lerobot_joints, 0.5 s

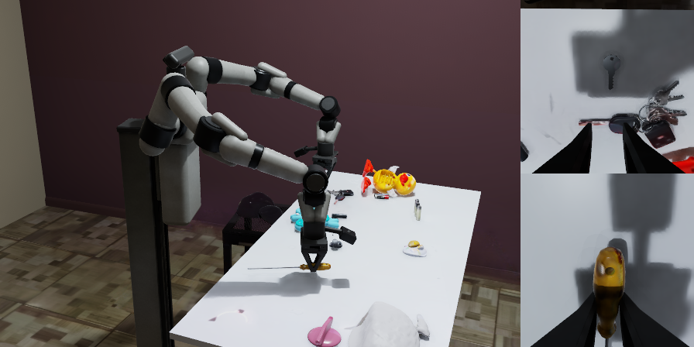R joints -65 45 -68 -62 81 68 -3, 496 -350 37, 1 0 -100, 14 -99 0, 18. L joints -69 44 -66 -79 -62 -71 -36, 487 208 78, 1 -1 -100, 22 97 -1, 25. Torso joints 694. Base. Camera 594 -1749 807, -16 93 -34, 99 17 0
{"right_j1.pos": -65.3, "right_j2.pos": 45.4, "right_j3.pos": -67.8, "right_j4.pos": -62.5, "right_j5.pos": 80.9, "right_j6.pos": 68.3, "right_j7.pos": -3.3, "right_grip.pos": 20, "left_j1.pos": -68.9, "left_j2.pos": 44.1, "left_j3.pos": -66.3, "left_j4.pos": -78.5, "left_j5.pos": -61.8, "left_j6.pos": -70.8, "left_j7.pos": -35.7, "left_grip.pos": 27, "t1.pos": 694.0, "forward.pos": 0.0, "left.pos": 0.0, "turn_left.pos": 0.0}

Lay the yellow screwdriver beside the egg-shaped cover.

{"right_j1.pos": -65.3, "right_j2.pos": 45.6, "right_j3.pos": -67.8, "right_j4.pos": -62.7, "right_j5.pos": 80.9, "right_j6.pos": 68.6, "right_j7.pos": -3.3, "right_grip.pos": 7, "left_j1.pos": -71.9, "left_j2.pos": 44.4, "left_j3.pos": -68.7, "left_j4.pos": -78.1, "left_j5.pos": -59.8, "left_j6.pos": -71.9, "left_j7.pos": -35.6, "left_grip.pos": 29, "t1.pos": 694.0, "forward.pos": 0.0, "left.pos": 0.0, "turn_left.pos": 0.0}
